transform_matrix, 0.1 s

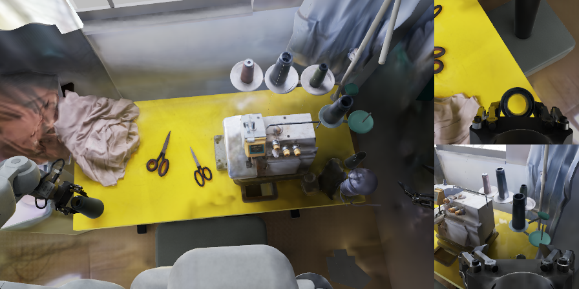R 295 -578 365, 71 39 -59, 49 -87 1, 89. L 295 419 150, -14 -27 -95, -89 46 0, 52. Camera 111 -22 1324, 30 -2 -95, -5 -100 0
right matrix: 0.508 0.489 0.710 0.295 0.295 -0.872 0.390 -0.578 0.810 0.011 -0.587 0.365; gripper: 0.089
left matrix: -0.442 -0.885 -0.145 0.295 -0.842 0.465 -0.274 0.419 0.310 0.001 -0.951 0.150; gripper: 0.052

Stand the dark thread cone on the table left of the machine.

left matrix: -0.437 -0.887 -0.148 0.293 -0.843 0.462 -0.277 0.425 0.314 0.004 -0.949 0.128; gripper: 0.012
